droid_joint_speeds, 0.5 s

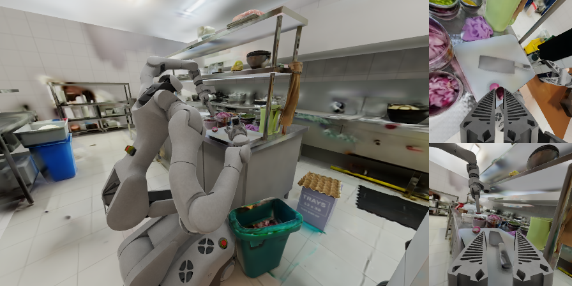R joints -91 -38 25 -155 37 -15 25, 411 -51 127, 66 75 3, 73 -65 22, 80. L joints -114 45 158 -90 -113 70 -44, 455 224 158, 12 -47 -88, -46 -81 37, 21. Camera -283 -690 352, 60 72 -34, 77 -64 -1

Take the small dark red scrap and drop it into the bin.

[0.61, -0.26, -0.48, 0.28, 0.00, 0.10, 0.07, 0.40, 0.11, -0.17, -0.07, 0.01, -0.27, -0.15, 0.01, 0.87]
